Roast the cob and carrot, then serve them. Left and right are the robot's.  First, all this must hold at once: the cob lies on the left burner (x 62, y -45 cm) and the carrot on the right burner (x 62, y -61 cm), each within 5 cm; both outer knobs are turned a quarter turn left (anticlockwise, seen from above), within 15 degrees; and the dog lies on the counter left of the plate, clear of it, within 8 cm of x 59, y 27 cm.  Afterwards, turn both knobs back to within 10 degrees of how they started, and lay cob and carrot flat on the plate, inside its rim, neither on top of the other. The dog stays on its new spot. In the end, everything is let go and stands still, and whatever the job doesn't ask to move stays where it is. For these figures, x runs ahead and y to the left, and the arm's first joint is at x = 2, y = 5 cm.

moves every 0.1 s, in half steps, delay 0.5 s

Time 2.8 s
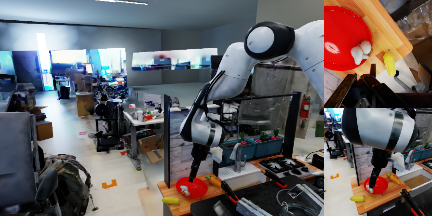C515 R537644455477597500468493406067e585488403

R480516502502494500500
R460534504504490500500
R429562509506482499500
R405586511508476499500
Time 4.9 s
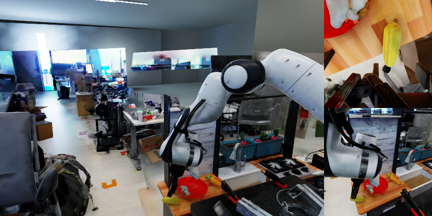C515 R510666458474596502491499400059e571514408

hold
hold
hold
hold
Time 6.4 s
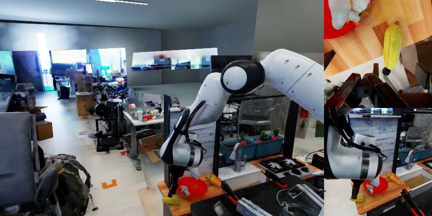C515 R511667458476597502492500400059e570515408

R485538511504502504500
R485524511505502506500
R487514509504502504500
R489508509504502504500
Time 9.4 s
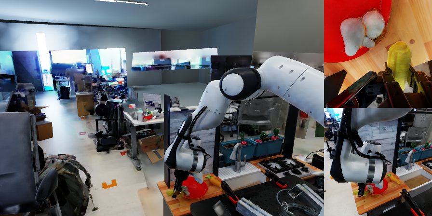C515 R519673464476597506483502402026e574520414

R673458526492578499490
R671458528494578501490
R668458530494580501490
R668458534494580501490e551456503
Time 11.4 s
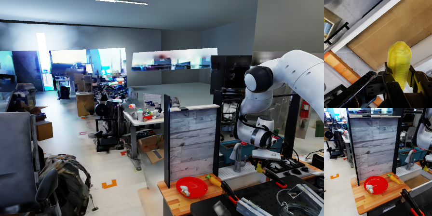C515 R651662507509598517406503533026e609514433

R616500618508550499490
R588518602506536501490
R565534588502520502490e594618497
R528550566502510502490
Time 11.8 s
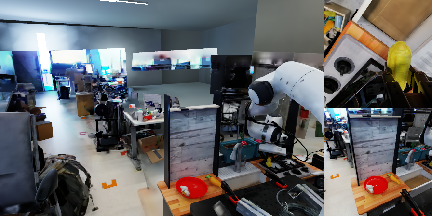C515 R675661522514597517416503554026e616526437

R507556548502506504490
R487546535502504504490
R477532530
R475514529
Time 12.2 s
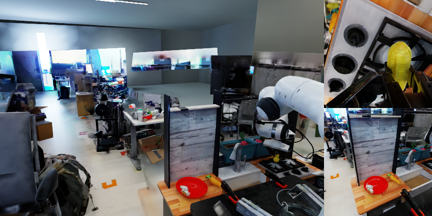C515 R694662535519597517429502571026e627541439

R477500528
R480494522501502506490e522504498
R481494516499502506490e520498498
R481494514499504506518
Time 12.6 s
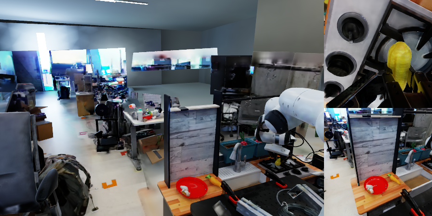C515 R700672539521596517431502572026e636553438

R481494510499504508518
R479494508499504506518
R477494508499504506510
R475492510499504506500
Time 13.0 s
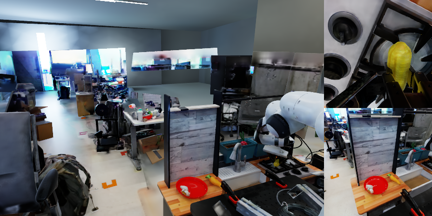C515 R699674541521596518430502572026e638557437

R477492508499504506500
R482492506
R488492505
R492492503
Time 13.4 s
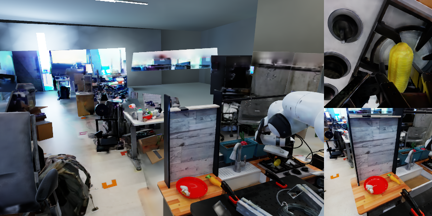C515 R700674541521596518430502572043e640557437

R494492503
R498492502
R500492502
R502492500
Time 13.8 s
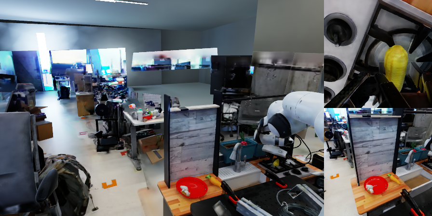C515 R698674542519597517431501572043e640557437

R502494500
R500494500
R500496498
hold
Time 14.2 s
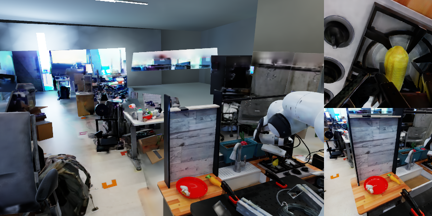C515 R697674542518597517432500573043e640557437

hold
hold
hold
hold
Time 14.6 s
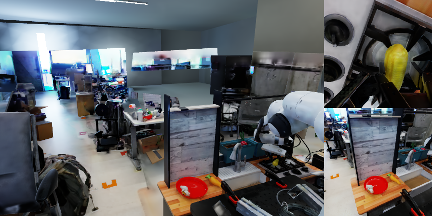C515 R697673542518597517432500573043e640557437

hold
hold
hold
hold
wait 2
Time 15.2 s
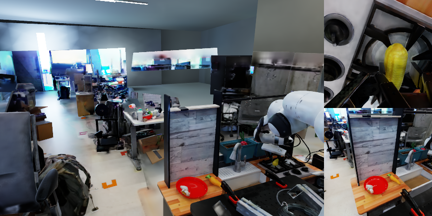C515 R697673542518597517432500573043e640557437

hold
hold
hold
hold
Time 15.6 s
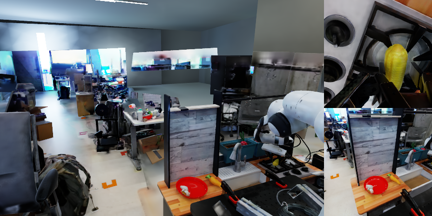C515 R697673542518597517432500573043e640557437

hold
hold
R502472500
R502444498
R509432469494486505500
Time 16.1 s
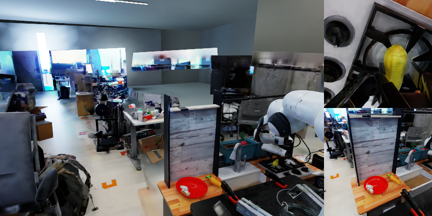C515 R696673542518597516432500573043e639556437

R512430441487474509500
R519464404478462518509
R521496378472454523509
R519516382470454525511
R520522394472456525500
R517528424482468518500e549486491
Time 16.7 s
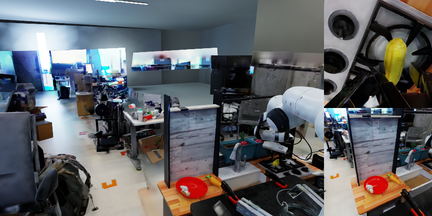C515 R698667541518597516429502570043e638550438

R515534450491480511500
R512538475497492506500
R511540489
R514538501
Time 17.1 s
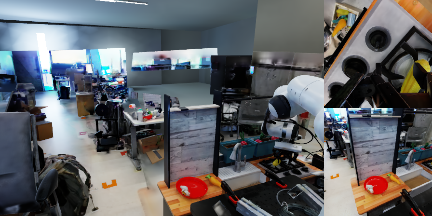C515 R700666525506600505414503552054e641539439

R519540506
R523534510
R528526515
R530518517506502497500
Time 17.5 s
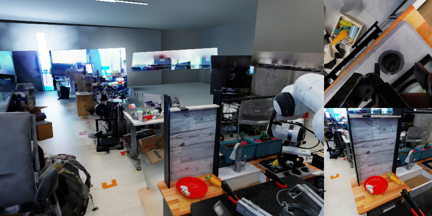C515 R701671517499600498409500541056e645538438

R530514519506502497500
R530512519506502497500
R530512519506504495500
R526510520506502497500
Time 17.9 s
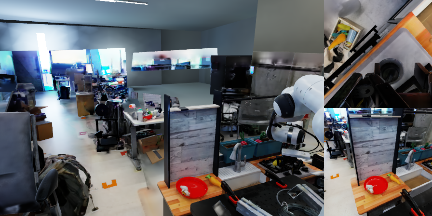C515 R699675515498600496409500540056e646540438

R518506520506502497500
R508498523
R500494520
R495492513
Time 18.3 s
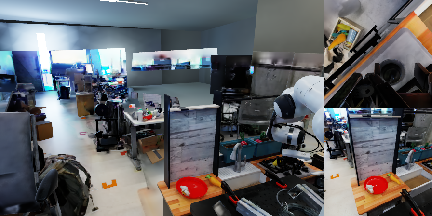C515 R700676514498600497409500541056e646541438

R494494505
R498498498
R497498494
R497500494
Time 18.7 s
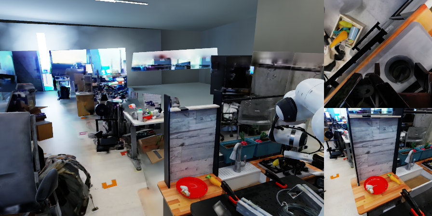C515 R703678516499600498409500541056e648544437

R497500494
R499500494
R499500494
R499500494
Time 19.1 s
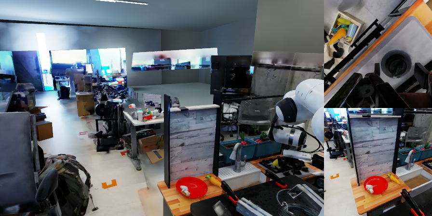C515 R703677518499600500409499541056e648545437

R499498494
R499498494
R500498496
R502496498
R502494500
R502494500
R502498500500500498494
R500504500498500498494
R500504500498500500488
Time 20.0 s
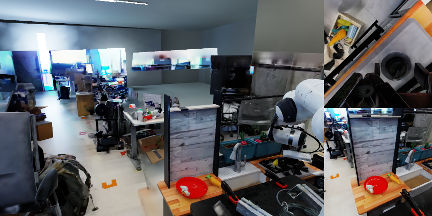C515 R702678517499600499409500542056e648545437

R500504500498500500493
R500504498498500500460
R502504498498500500460
R502504498498500500460
R502504498498500500466
R502504498498500500466
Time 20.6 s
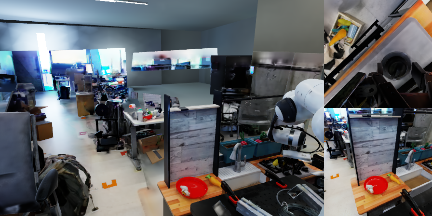C515 R702677517500600499409500542046e648545437

R502504498498500500466
R502504498
R502504498
R502504498
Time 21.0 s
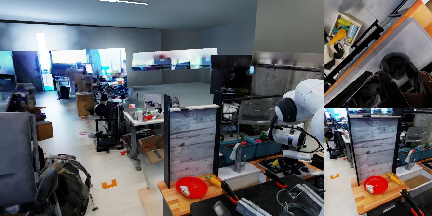C515 R702677517500600499409500542034e648545437

R502504498
R502504498498480500490
R502504498498460500490
R502504498500426500490
R502506498500402502490
R502506498500388502490
R502506500502382504490
R502506500503380506490
R502506500505378506490
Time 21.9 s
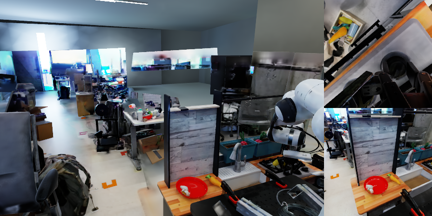C515 R702677517501600498405501532034e648545437

R502506500505376506490
R502506502507376505490
R500506502507392505490e543484488
R500506502509410505490
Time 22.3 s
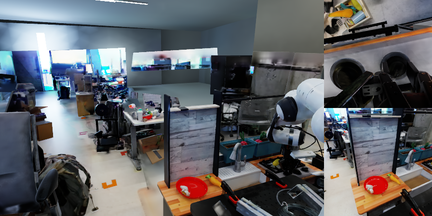C515 R702677517502600496402501478034e650544437

R500506502509442505490
R500506502509466505490
R500506502508482503490
R498508502508490503490
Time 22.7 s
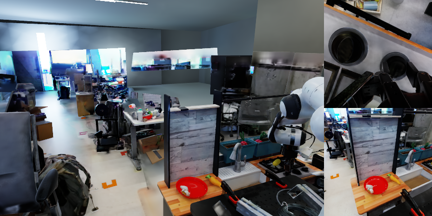C515 R703677517503600495433498426033e653543436

R498508502508494501518
R498508502508494501518
R498508502508496501518
R498506504508496503511
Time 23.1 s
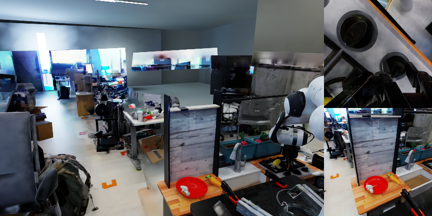C515 R703677517502600495457497410033e656542435

R495498509508496503500
R495492511506498503500
R495490509
R494490505
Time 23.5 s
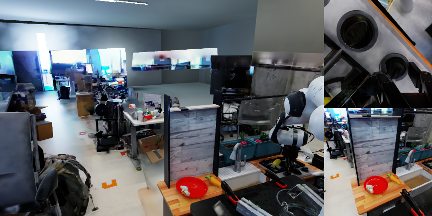C515 R703678516503600496458497409044e657542435

R496490502
R498492500
R498494496
R497498494
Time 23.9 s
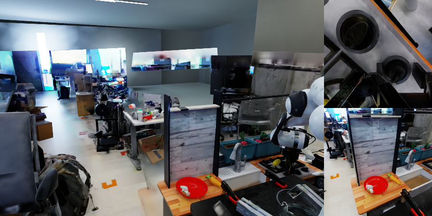C515 R703679516502600499460500408051e658542434

R497500494
hold
hold
hold
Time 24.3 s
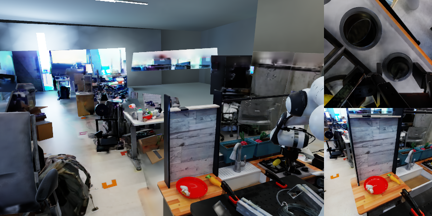C515 R703678517502600500460501408051e658542434

hold
hold
R494472501
R488446499
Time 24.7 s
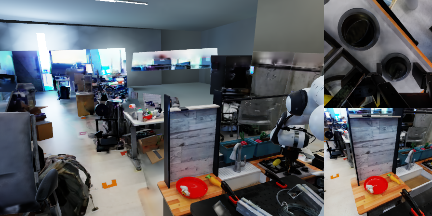C515 R703678517501600499460500408051e658541435

R440428486500506500500
R397420472498512500500
R347438454498520500500
R318458441500524498500
R309474432500528496506
R312482425500528496506
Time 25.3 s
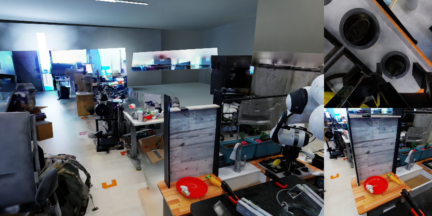C515 R702675517501600500460500408051e657538435

R320482427500530496507
R329480432502530496500
R334476439502530496500
R334476445504530496500
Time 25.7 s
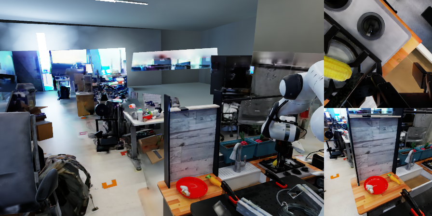C515 R681668514499600499454499411052e647523436

R332478450503530494500
R331480454503530494500
R331482458503534494506e394472466
R334482462505538493505e394478462
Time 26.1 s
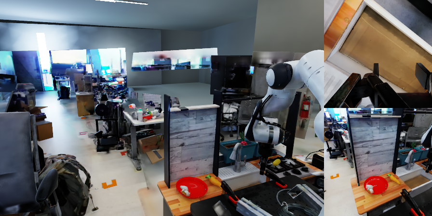C515 R650667504499600498444497417059e631513435

R336484467506542495507
R334484470506544495500
R333486474506546495500
R331486476506546495500
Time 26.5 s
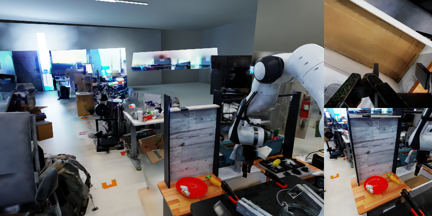C515 R622665494499600497434497425060e615507431

R329488476506546495500
R325490478504544496500
R330490484502544498505
R332494490502542498505
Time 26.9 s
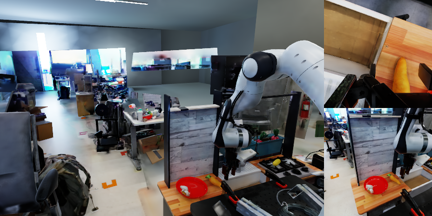C515 R594664486499600496421497438067e599504425

R349500498502538498506
R364506503504534496500
R387512511504530496500
R403516513504526496500
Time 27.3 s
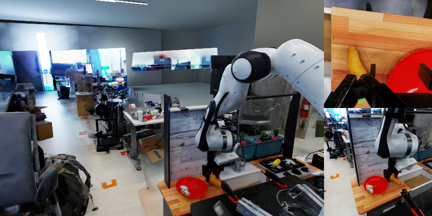C515 R567662477500600498410499456068e584504416

R423516519504520496500
R440516522504516498500
R460516526504512498500
R475514529502508498500
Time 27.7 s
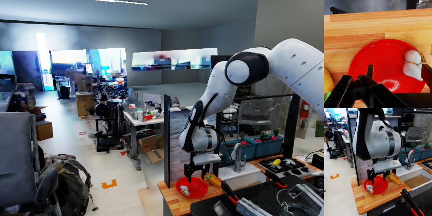C515 R544659471499600497404498471074e574505407

R485514530502506498500
R489512529502504498500
R487512527
R486512525
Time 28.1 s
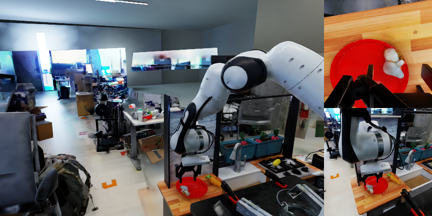C515 R534659469499600498402499480074e569508403

R484510524
R484508518
R485502511
R490498505
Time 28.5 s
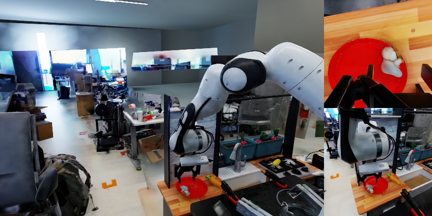C515 R533660470500600498402499481074e568509403

R496496502
R502496500
R504496500
R506496497
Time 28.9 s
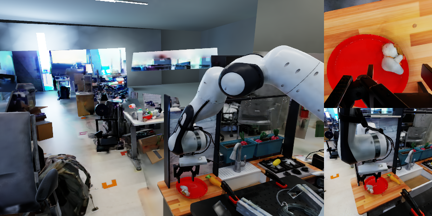C515 R532661472500600498402500482074e567511403

R504498496
R504498496
R504498496
R504498496
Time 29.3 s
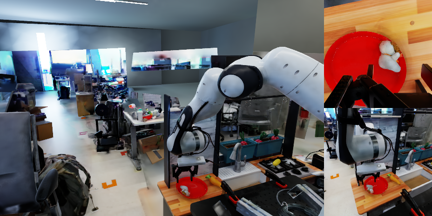C515 R531662473500600499402500482074e567512403

R504498496
R504498496
R502498496
R502496496
R500496498
R498496498
R498494498
R498494498
R498496498
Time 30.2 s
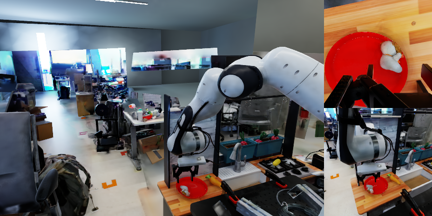C515 R531662473501600499402501482074e567512403

hold
hold
hold
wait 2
R502522504
